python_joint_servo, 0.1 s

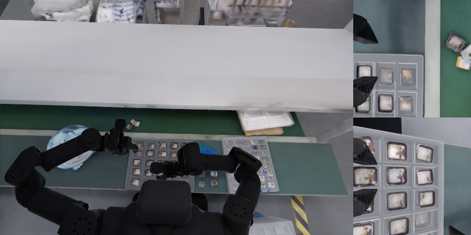R joints -49 -33 69 -135 -72 80 -12, 228 57 40, 1 46 -89, 100 -1 1, 44. L joints -96 72 -105 -124 162 35 75, 335 229 97, 0 0 -100, 0 -100 0, 60. Camera 68 -34 1157, 41 0 -91, 3 -100 1
right.servo_j([-0.856, -0.582, 1.208, -2.362, -1.250, 1.391, -0.212])
right.gripper.move(0.044)
left.servo_j([-1.671, 1.263, -1.838, -2.167, 2.826, 0.607, 1.304])
left.gripper.move(0.060)

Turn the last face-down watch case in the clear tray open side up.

right.servo_j([-0.902, -0.599, 1.197, -2.365, -1.353, 1.395, -0.256])
right.gripper.move(0.054)
